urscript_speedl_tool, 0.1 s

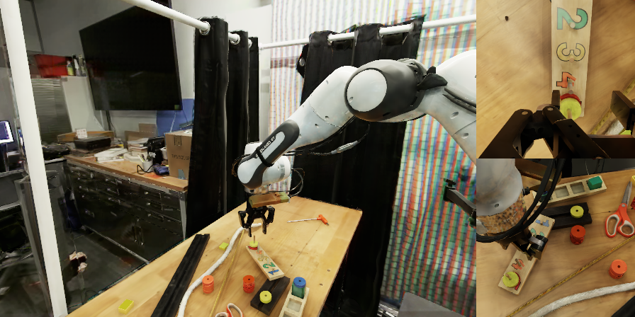R 58 488 776, 0 100 -7, -94 -2 -33, 52. Camera 597, -1 24 97, 100 3 0

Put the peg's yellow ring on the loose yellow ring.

speedl(in_tool([-0.055, -0.028, -0.008, -0.02, 0.05, 0.00]), a=5)
rq_move(89)
